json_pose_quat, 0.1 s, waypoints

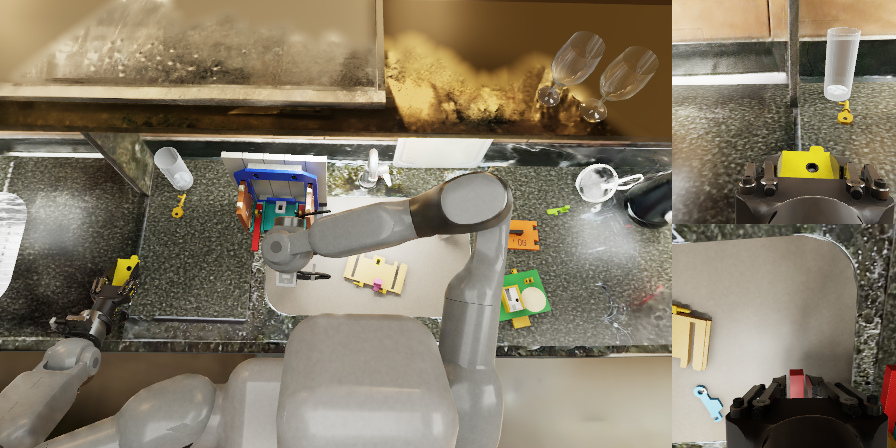R 376 78 96, 27 -1 -96, 4 100 0, 24. L 334 517 73, 88 -3 -48, -3 -100 1, 55. Camera 50 -5 1217, 33 -1 -94, 1 -100 1
{"right": {"position": [0.376, 0.078, 0.096], "rotation": [0.137, 0.019, 0.990, -0.005], "gripper": 0.024}, "left": {"position": [0.334, 0.517, 0.073], "rotation": [0.011, 0.860, -0.011, 0.510], "gripper": 0.055}}

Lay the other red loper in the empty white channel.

{"right": {"position": [0.368, 0.080, 0.150], "rotation": [0.145, 0.015, 0.989, -0.002]}, "left": {"position": [0.333, 0.518, 0.073], "rotation": [0.007, 0.862, -0.013, 0.506], "gripper": 0.042}}
